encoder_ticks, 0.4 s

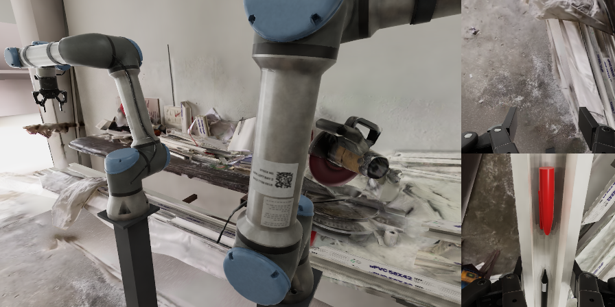R joints -175 -95 -78 -79 98 156, -39 -917 426, 17 -28 -94, 87 50 1, 43. L joints 7 -104 -77 -74 85 20, 79 980 342, 6 25 -97, 97 -26 0, 64. Camera -496 -484 501, 80 53 -29, 55 -84 0
59,971,1155,1146,3166,3818,43,2125,861,1167,1203,3013,2280,64

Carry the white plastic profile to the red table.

-122,926,1164,1188,3164,3813,3,2125,861,1167,1203,3013,2280,64
